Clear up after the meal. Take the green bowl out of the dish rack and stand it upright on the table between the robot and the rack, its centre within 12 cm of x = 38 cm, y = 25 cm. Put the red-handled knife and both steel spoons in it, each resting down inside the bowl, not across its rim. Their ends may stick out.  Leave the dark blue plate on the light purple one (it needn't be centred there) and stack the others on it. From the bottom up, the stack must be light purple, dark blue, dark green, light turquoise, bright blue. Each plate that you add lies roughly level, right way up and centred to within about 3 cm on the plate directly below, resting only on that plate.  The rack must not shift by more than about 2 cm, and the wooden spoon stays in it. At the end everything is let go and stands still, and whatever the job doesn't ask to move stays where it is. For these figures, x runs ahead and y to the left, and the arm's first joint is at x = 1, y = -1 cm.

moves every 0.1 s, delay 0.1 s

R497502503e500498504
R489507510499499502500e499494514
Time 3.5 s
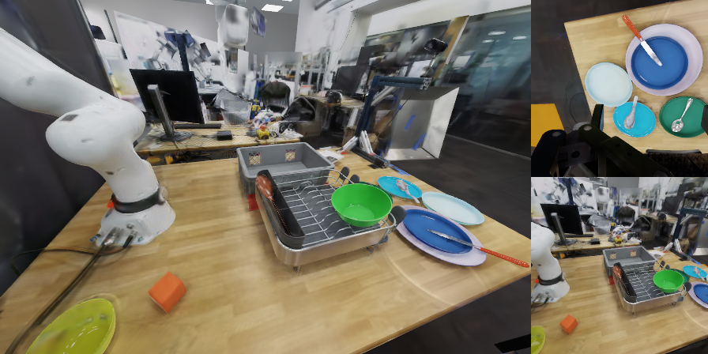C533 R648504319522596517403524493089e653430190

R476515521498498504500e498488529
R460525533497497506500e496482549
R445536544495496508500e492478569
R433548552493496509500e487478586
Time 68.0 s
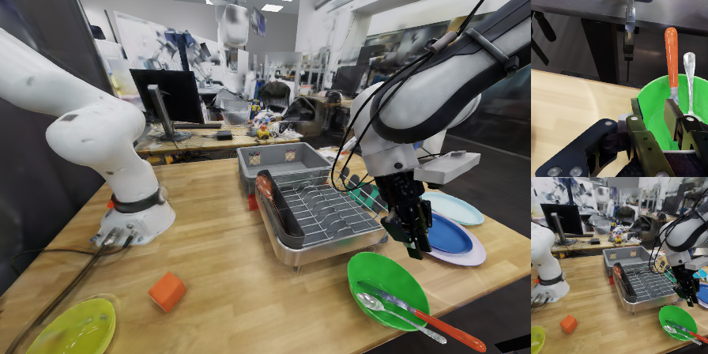C533 R581578302531578445411504455028e614445268

R536499532511504502500
R530499526509503502500
R532500527509503502500
R533501529509503502500
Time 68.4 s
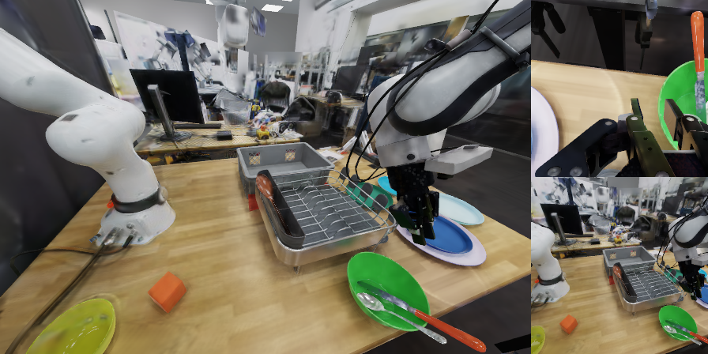C533 R590578310527582449408505460028e618443268

R536502533510504502500
R529502526509502501500
R530502527509503501500
R531504529510503501500
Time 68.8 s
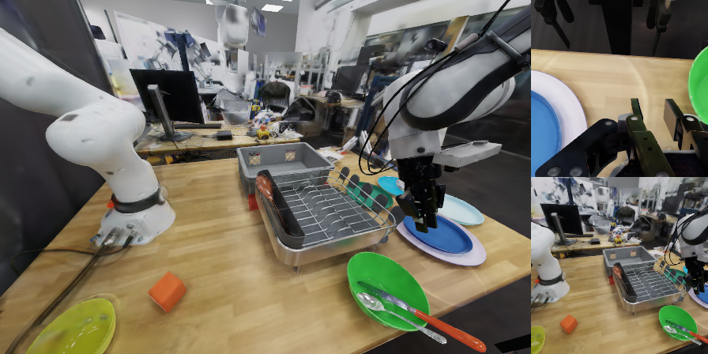C533 R598579319523585452406506465028e621442269

R535505533510503502500
R529503526509502502500
R530504527509502502500
R531505529509503501500
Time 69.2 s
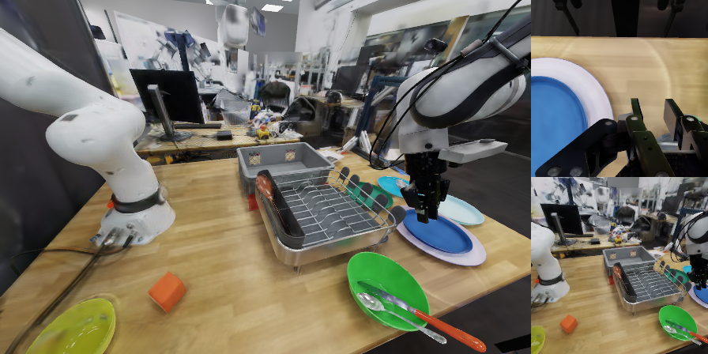C533 R606580327519588457405506470028e624442271

R534507533510504501500
R528506526508502501500
R529508528508502501500
R529511531509503501500
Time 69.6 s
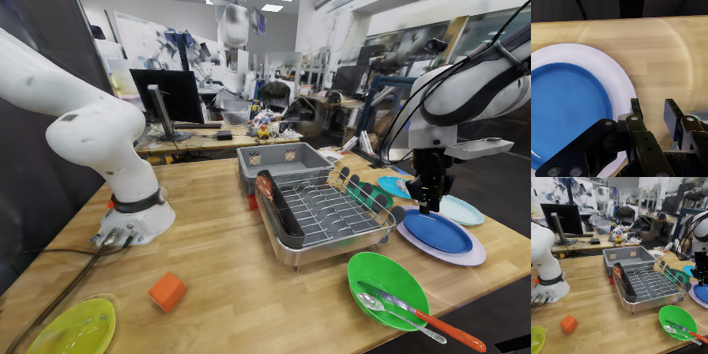C533 R614580335515591461403506476028e627442272

R532514536510504501500
R526513529508503500500
R527514531507503500500
R527515535508503501500
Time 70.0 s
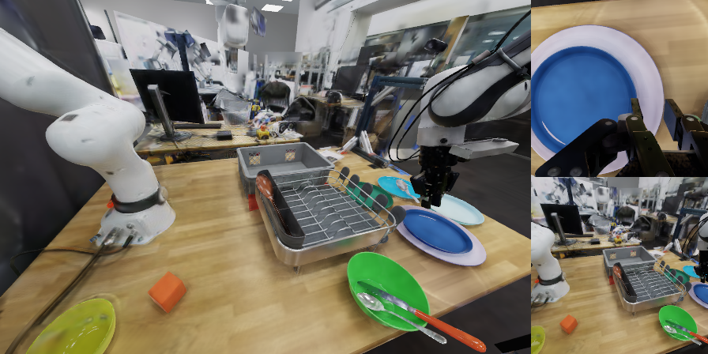C533 R622582342513594467402507481028e630443274

R529516541509504501500
R523514534507503501500
R523515535507504502500
R523516538508504502500
